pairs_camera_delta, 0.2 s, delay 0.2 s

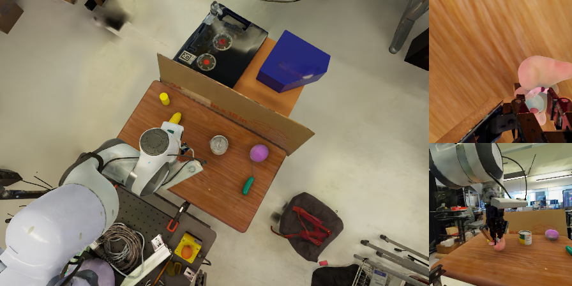R -149 55 1006, -2 17 99, -87 48 -10, 25. Camera 1056, 1 -17 -98

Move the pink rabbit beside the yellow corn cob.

position x=-1 y=+1 z=-3 rotation rx=-0.2 ry=+0.3 rz=-0.1 grip=-25
